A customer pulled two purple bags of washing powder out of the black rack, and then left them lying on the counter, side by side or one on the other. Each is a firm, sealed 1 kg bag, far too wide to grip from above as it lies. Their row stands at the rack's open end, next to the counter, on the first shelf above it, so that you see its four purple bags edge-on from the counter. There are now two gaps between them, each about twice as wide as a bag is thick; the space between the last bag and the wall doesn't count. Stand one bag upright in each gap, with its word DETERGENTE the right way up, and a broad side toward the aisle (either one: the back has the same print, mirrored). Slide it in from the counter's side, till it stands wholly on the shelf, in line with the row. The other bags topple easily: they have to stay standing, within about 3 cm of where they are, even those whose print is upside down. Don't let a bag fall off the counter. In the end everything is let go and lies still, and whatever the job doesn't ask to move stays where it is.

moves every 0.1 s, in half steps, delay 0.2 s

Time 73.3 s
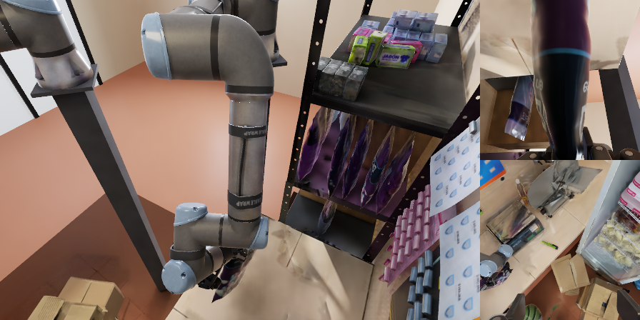C544 R380497345513589457404501473087 L501698364545559567417499556015

L575354511513492490490
L584346509508492494490
L590344515504492495490
L593344517503492497490
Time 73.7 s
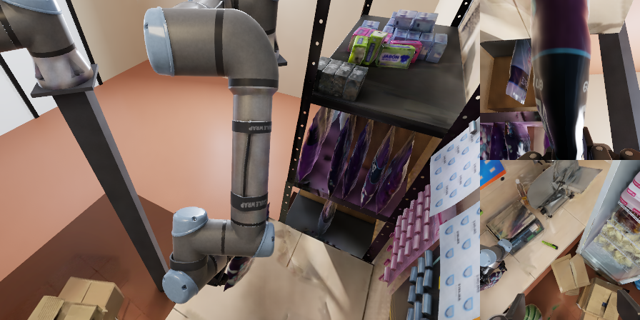C544 R380497345513589457404501473087 L507683366547547575415499553015

L596346520503492497490
L597350523503494497490
L598356524503494497490
L600362528504496498490
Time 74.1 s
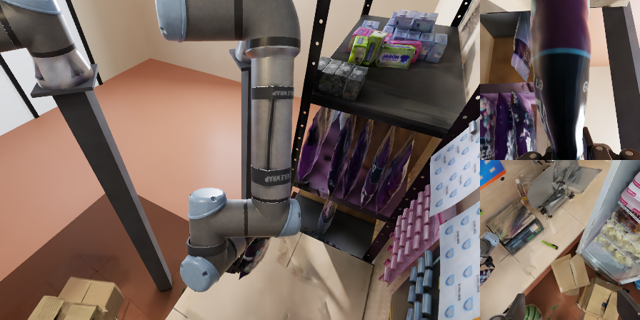C544 R380497345513589457404501473087 L518665368545544577414499550015

L602370532505496497490
L603378536505496497490
L606386539505498497490
L604394539507498495490
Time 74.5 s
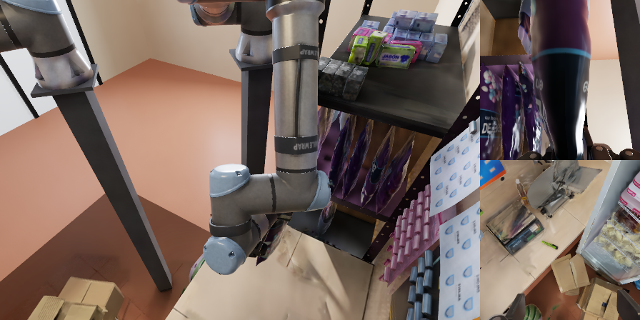C544 R380497345513589457404501473087 L530648372544542579413499549015

L602400541507500495490
L585418533505500497490
L569434527
L547456516
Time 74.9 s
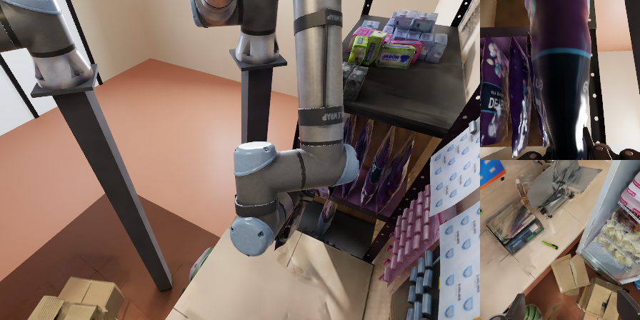C544 R380497345513589457404501473087 L542636377544539581412499548015

L528472508
L516484503
L508490499
L504492498
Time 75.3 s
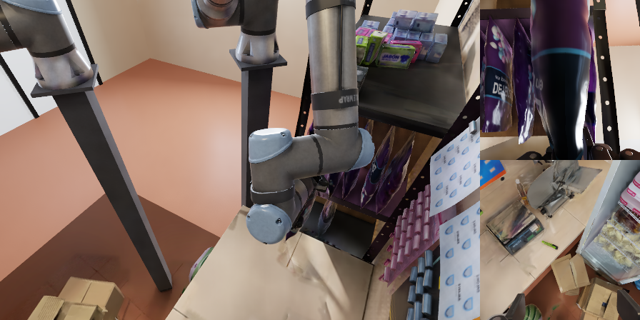C544 R380497345513589457404501473087 L549630380544538581412499548015

L503494497
L501494496
L501496496
hold
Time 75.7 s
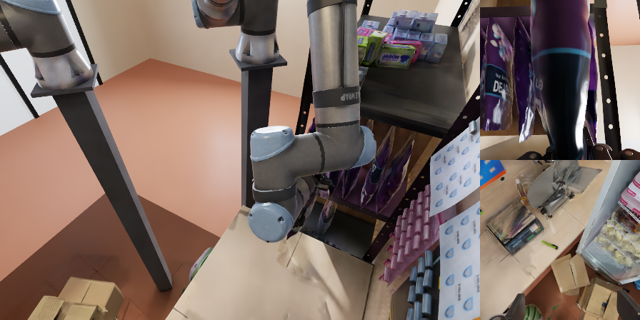C544 R380497345513589457404501473087 L549629380544538581412499548015

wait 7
L504502511
L507502519
L522502545
L536500565
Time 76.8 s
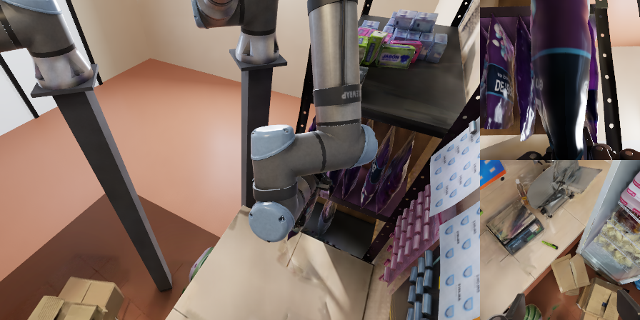C544 R380497345513589457404501473087 L550629380544538581412499548015

L548498586
L556498601
L561498610
L562498614
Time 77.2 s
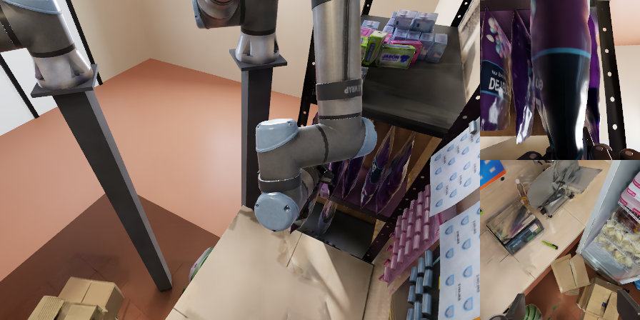C544 R380497345513589457404501473087 L553629387544538581412499548015

L564498619
L564498619
L558504611
L551510600
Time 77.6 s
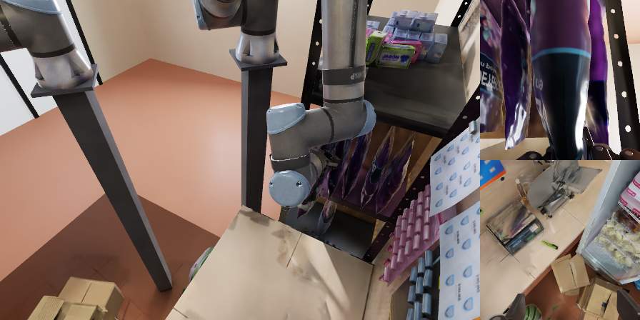C544 R380497345513589457404501473087 L561629400544538581412499548015

L543518582
L535524567
L526524549
L518522537
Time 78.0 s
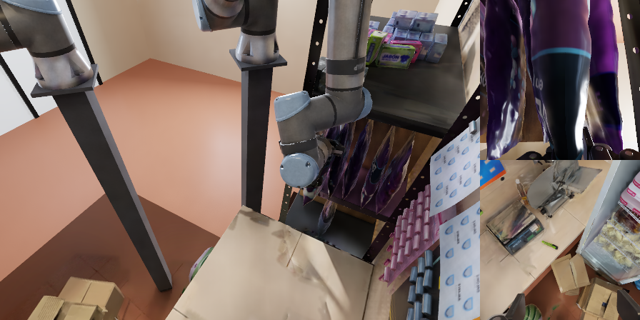C544 R380497345513589457404501473087 L567630412544538581412499548015

L512518523504500498490
L507514514507500495490
L502512504514500493490
L498514499520500489490
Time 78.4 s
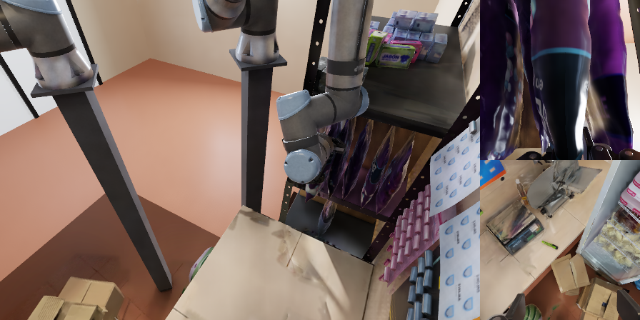C544 R380497345513589457404501473087 L570633417544538581412499548015

L495516493526500485490
L494516489530500484490
L495516493530500484490
L497516497530500484490
